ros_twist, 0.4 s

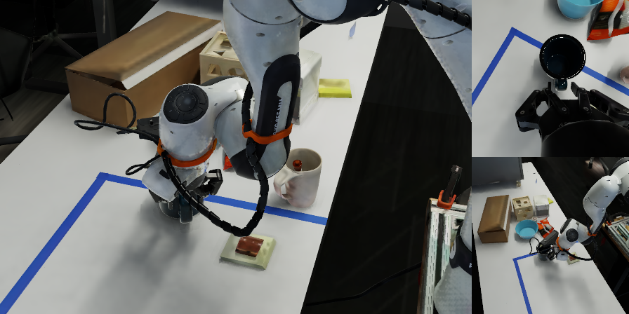R 546 -159 67, 18 -35 -92, -89 -46 1, 52. Camera 170 766 920, 23 -77 -60, -96 -28 0

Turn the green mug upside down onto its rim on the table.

twist: {linear: {x: 0.000, y: -0.001, z: -0.001}, angular: {x: 0.00, y: 0.01, z: 0.00}}
gripper: {position: 0.000}
